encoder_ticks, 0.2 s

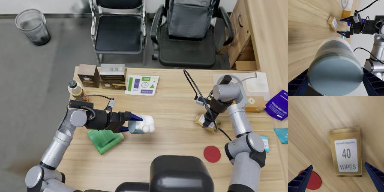R joints -68 -37 35 -40 -66 92 -135, 465 -262 74, -9 18 -98, 80 -57 -18, 103. L joints -27 60 -12 -100 116 69 56, 372 113 249, 13 -87 -48, 21 -45 87, 92. Camera 14 54 1301, 43 2 -90, 3 -100 -1
1274,1628,2448,1591,1298,3096,516,103,1736,2729,1906,906,3372,2832,2683,92

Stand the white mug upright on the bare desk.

1270,1616,2407,1602,1241,3148,535,103,1734,2682,1913,929,3403,2836,2735,50
